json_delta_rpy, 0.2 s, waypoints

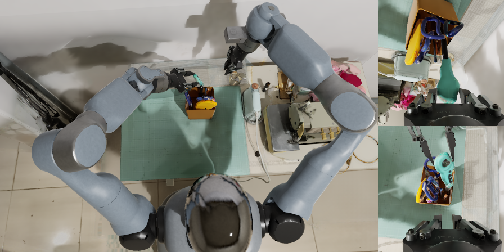R 545 -108 312, -1 26 -97, 100 8 1, 19. L 529 10 293, 36 -66 -66, 92 38 11, 40. Camera 37 49 1267, 29 0 -96, -5 -100 -1

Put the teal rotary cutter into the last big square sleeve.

{"right": {"position": {"x": 0.2, "y": 0.2, "z": 0.0}}, "left": {"position": {"x": -0.7, "y": -0.9, "z": -7.2}, "rotation": {"roll": -0.5, "pitch": 0.3, "yaw": 0.2}, "grip": 0.00}}
